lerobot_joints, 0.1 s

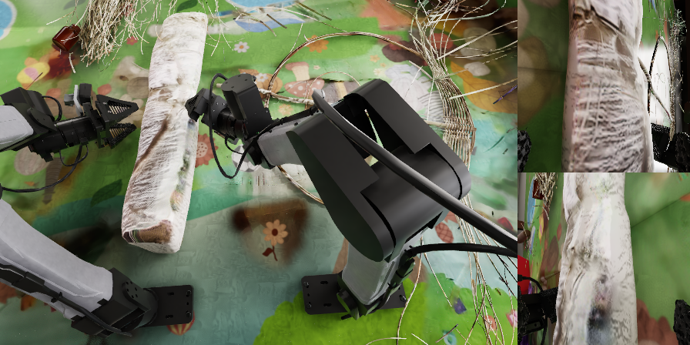R joints 29 112 52 31 -19 63, 407 78 73, 57 68 -46, -6 -53 -85, 93. L joints 28 120 71 -26 64 0, 420 260 63, 51 -75 -43, 0 -50 87, 94. Camera 53 -42 579, 36 0 -93, -7 -100 -3
{"right_j1.pos": 29.1, "right_j2.pos": 111.9, "right_j3.pos": 51.6, "right_j4.pos": 31.4, "right_j5.pos": -19.1, "right_j6.pos": 63.2, "right_grip.pos": 99, "left_j1.pos": 27.8, "left_j2.pos": 120.4, "left_j3.pos": 71.1, "left_j4.pos": -26.1, "left_j5.pos": 63.9, "left_j6.pos": 0.3, "left_grip.pos": 100}

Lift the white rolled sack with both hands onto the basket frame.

{"right_j1.pos": 33.1, "right_j2.pos": 118.4, "right_j3.pos": 55.6, "right_j4.pos": 34.6, "right_j5.pos": -15.4, "right_j6.pos": 65.8, "right_grip.pos": 100, "left_j1.pos": 23.1, "left_j2.pos": 118.1, "left_j3.pos": 63.3, "left_j4.pos": -11.7, "left_j5.pos": 62.0, "left_j6.pos": -8.2, "left_grip.pos": 100}
